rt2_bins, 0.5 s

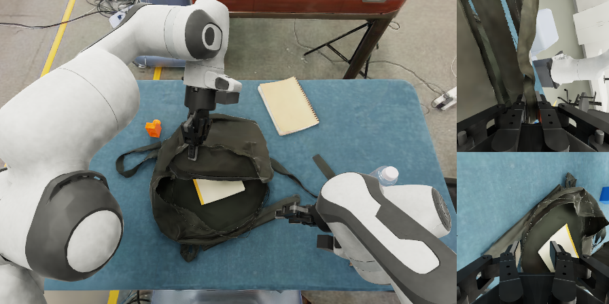R 343 -162 156, 10 57 -82, 15 80 58, 40. L 485 71 235, -78 15 -61, -55 32 77, 8. Camera 216 -19 861, 39 1 -92, 1 -100 -1

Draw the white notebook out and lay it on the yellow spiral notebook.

0 141 164 113 117 114 127 136 138 128 128 128 127 127 254
